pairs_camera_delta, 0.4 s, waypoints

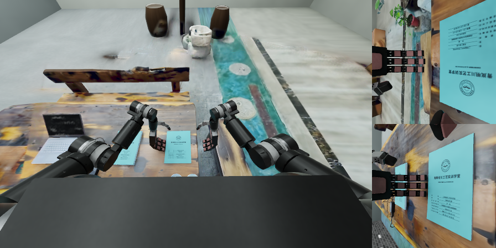R 97 73 936, -26 -29 92, -19 95 24, 117, tips -37 85 167, 67 207 224, 65 236 200, 63 255 168. L -133 75 936, 24 -34 91, -16 -94 -31, 117, tips -32 -92 165, 56 -217 210, 51 -241 184, 50 -261 152. Base. Camera 962, 0 -55 -84

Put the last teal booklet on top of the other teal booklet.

R: position x=+0 y=+0 z=+0 rotation rx=+0.0 ry=-0.1 rz=+0.5 grip=-1 thumb thumb_x=+0 thumb_y=+0 thumb_z=+0 index index_x=+1 index_y=+0 index_z=+0 ring ring_x=+0 ring_y=+0 ring_z=+0 | L: position x=+24 y=-2 z=-1 grip=+1 thumb thumb_x=+0 thumb_y=+0 thumb_z=+0 index index_x=+0 index_y=+0 index_z=+0 middle middle_x=+0 middle_y=+0 middle_z=+0 ring ring_x=+0 ring_y=+0 ring_z=+0 | base forward=+0 left=+0 turn_left=-0.1
